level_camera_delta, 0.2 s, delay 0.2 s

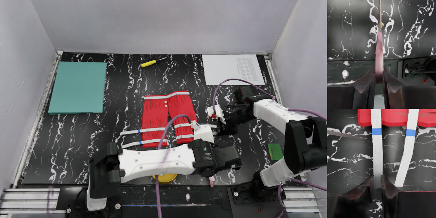R 245 893 444, -66 75 -5, -7 1 100, 12. L 169 805 275, 18 84 52, 97 -25 7, 9. Camera 945, 2 85 53, 100 -2 0

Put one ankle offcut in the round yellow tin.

R499501502501500500488 L500500500500500500491
